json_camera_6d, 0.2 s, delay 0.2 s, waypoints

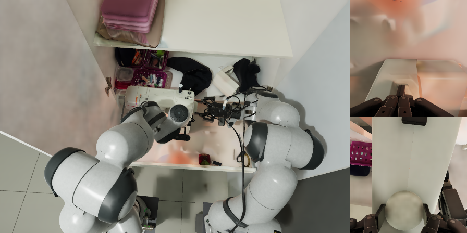R 110 -46 1091, -99 -11 4, -11 94 -32, 62. L 19 41 1114, 1 16 99, -99 -10 3, 0. Camera 1168, 2 -42 -91
{"right": {"position": [0.110, -0.046, 1.091], "rotation": [0.003, 0.319, 0.948, -0.113, 0.942, -0.317], "gripper": 0.062}, "left": {"position": [0.019, 0.041, 1.114], "rotation": [-0.106, 0.982, -0.156, -0.994, -0.103, 0.026], "gripper": 0.000}}

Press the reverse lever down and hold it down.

{"right": {"position": [0.110, -0.046, 1.088], "rotation": [0.057, -0.399, 0.915, -0.074, 0.912, 0.403], "gripper": 0.050}, "left": {"position": [0.021, 0.039, 1.123], "rotation": [-0.098, 0.983, -0.157, -0.995, -0.095, 0.024], "gripper": 0.000}}
